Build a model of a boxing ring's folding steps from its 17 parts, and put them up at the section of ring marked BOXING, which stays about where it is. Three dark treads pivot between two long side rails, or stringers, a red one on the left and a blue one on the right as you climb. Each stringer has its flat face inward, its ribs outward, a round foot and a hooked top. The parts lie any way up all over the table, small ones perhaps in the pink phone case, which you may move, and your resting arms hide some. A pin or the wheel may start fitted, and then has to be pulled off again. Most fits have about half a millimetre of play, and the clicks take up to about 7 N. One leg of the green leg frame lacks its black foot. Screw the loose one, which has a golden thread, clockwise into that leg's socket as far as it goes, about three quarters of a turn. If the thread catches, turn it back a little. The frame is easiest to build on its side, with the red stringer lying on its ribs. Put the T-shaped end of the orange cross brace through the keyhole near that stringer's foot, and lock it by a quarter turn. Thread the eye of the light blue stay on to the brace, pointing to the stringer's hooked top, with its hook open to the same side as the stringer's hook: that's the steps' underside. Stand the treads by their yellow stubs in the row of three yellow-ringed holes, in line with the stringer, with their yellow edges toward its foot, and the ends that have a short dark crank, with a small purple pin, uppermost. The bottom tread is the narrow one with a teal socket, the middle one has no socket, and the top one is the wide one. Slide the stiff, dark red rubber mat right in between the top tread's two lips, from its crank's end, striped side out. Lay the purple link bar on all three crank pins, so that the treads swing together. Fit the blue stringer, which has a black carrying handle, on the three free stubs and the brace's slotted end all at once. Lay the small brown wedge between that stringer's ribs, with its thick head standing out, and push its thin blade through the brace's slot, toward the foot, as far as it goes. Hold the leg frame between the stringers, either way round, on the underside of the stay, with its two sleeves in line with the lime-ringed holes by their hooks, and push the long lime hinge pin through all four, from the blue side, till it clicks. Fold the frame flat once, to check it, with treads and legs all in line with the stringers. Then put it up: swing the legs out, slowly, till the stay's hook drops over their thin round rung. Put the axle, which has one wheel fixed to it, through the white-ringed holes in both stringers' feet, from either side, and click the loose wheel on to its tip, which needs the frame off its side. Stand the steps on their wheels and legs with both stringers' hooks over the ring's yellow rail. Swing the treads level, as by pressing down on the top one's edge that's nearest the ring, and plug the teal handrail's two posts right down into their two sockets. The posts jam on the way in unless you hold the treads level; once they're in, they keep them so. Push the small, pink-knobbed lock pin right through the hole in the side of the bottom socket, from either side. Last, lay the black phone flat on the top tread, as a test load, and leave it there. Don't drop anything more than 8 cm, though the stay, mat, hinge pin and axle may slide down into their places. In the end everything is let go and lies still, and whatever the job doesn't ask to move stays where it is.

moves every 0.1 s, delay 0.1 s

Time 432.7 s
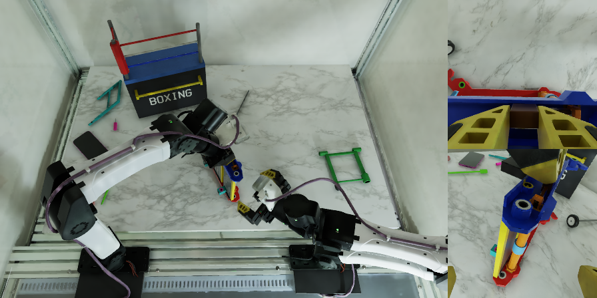C560 R518696330434535566563478574092 L505688354550583525543501410019

L498500498
L498500498
L498500498
L498500498
L498500498
L499500498
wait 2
L498500500
L496500501
L497500499
L498500498
L498500497
L499500497
L500501495
L501501494
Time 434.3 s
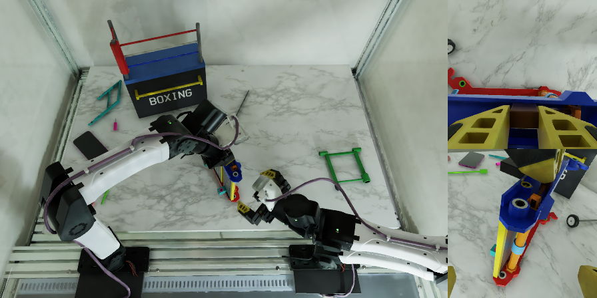C560 R518696330434535566563478574092 L505688353550583525543501410019

L501501494
L502501496
L502501496
L502501496
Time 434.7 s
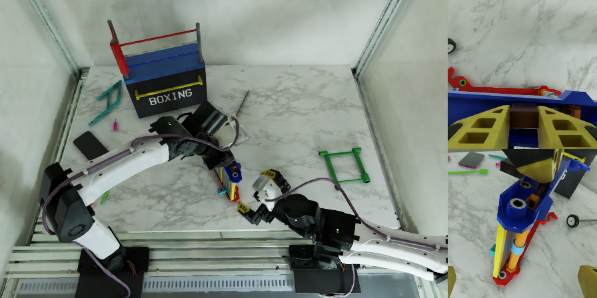C560 R518696330434535566563478574092 L504688353550583526543502410019

L502501496
L502501497
L502501497
L501501497
L501501497
hold
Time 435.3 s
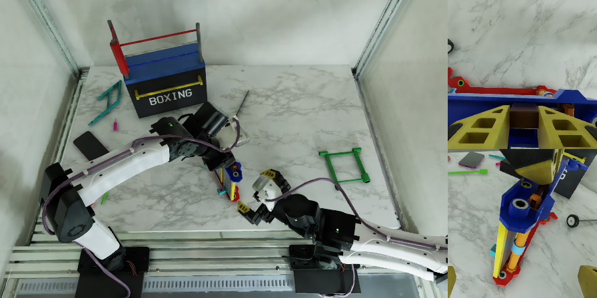C560 R518696330434535566563478574092 L505688352550583526543502410019

hold
hold
hold
hold
